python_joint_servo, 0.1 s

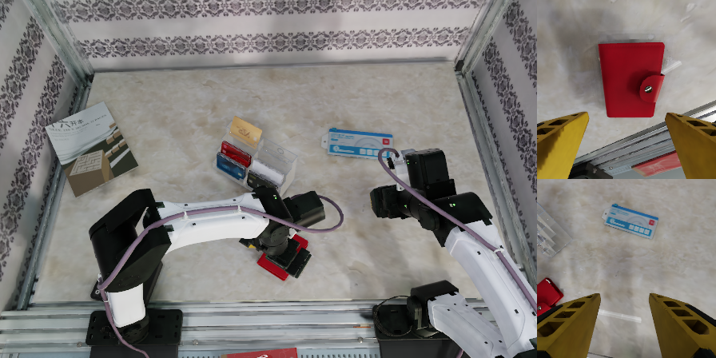R joints 13 51 39 -44 0 2, 236 -256 146, 56 11 -82, 18 -98 -1, 59. L joints -65 107 72 -54 0 -31, 143 1 52, 2 -2 -100, -56 -83 0, 93. Camera -159 -12 942, 49 2 -87, -1 -100 -4
right.servo_j([0.222, 0.881, 0.683, -0.768, 0.008, 0.041])
right.gripper.move(0.059)
left.servo_j([-1.142, 1.861, 1.251, -0.934, -0.001, -0.533])
left.gripper.move(0.093)

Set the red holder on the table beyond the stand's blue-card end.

right.gripper.move(0.060)
left.servo_j([-1.144, 1.869, 1.234, -0.916, 0.004, -0.537])
